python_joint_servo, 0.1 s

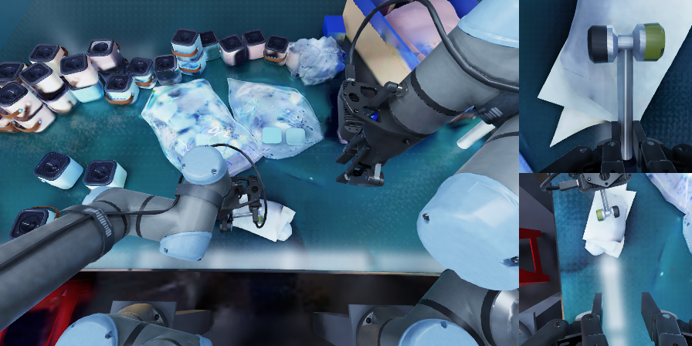R joints -50 -62 -117 -81 101 -45, 309 -149 307, 0 26 -97, 100 -9 -2, 36. L joints -101 -86 -142 -41 88 71, 299 95 37, 1 -5 -100, -99 -11 0, 13. Camera 80 5 747, 44 1 -90, 1 -100 0
right.servo_j([-0.872, -1.079, -2.051, -1.413, 1.771, -0.782])
right.gripper.move(0.036)
left.servo_j([-1.768, -1.499, -2.486, -0.711, 1.527, 1.247])
left.gripper.move(0.013)

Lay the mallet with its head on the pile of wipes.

left.servo_j([-1.769, -1.514, -2.495, -0.690, 1.527, 1.246])
left.gripper.move(0.000)
